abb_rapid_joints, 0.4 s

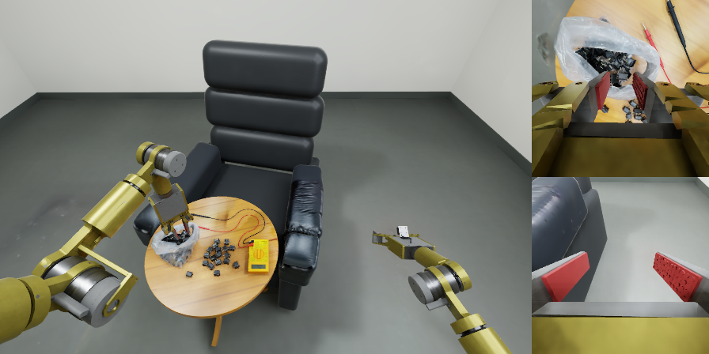R joints -100 90 -105 102 -20 -45 -158, 570 -430 54, 75 -3 -66, -2 -100 1, 83. L joints -128 -102 113 -59 -5 98 -66, 555 299 88, 0 0 -100, 64 -77 0, 33. Torso joints 134. Base. Camera 61 0 839, 71 1 -70, 0 -100 0
T_ROB_R: MoveAbsJ [-100.5,90.4,-104.7,101.5,-20.2,-45.4,-157.8], vmax, fine, tool0;
T_ROB_R: g_MoveTo 83.0;
T_ROB_L: MoveAbsJ [-128.3,-101.7,112.8,-58.9,-5.3,98.4,-65.7], vmax, fine, tool0;
T_ROB_L: g_MoveTo 33.0;
Set_torso [134.0];
Set_base [0.0,0.0,0.0];

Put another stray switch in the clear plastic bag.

T_ROB_L: MoveAbsJ [-124.1,-100.3,124.0,-67.7,-9.6,100.4,-64.1], vmax, fine, tool0;
T_ROB_L: g_MoveTo 34.9;
